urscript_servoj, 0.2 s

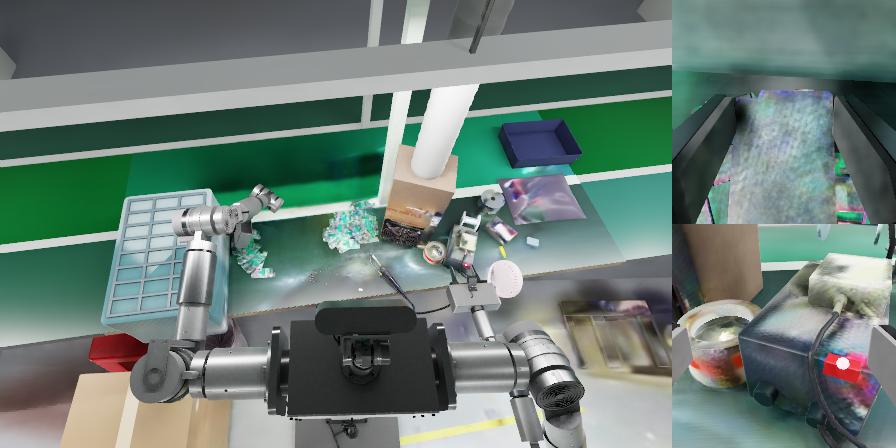R joints 59 -68 -81 -115 30 10 -6, 371 -411 106, 97 5 -24, 4 -100 -2, 68. L joints -8 91 78 -55 -139 68 -128, 537 440 20, -23 46 -86, 97 20 -16, 37. Camera -100 49 1295, 49 -1 -87, -2 -100 0
servoj([1.0363, -1.1941, -1.4134, -2.0133, 0.5232, 0.1805, -0.1043]) # right
rq_move(39) # right
servoj([-0.1452, 1.5858, 1.3598, -0.9653, -2.4225, 1.1886, -2.2371]) # left
rq_move(136) # left

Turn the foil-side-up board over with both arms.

servoj([1.0774, -1.0603, -1.5631, -1.9631, 0.5376, 0.0055, -0.0880]) # right
rq_move(44) # right
rq_move(168) # left
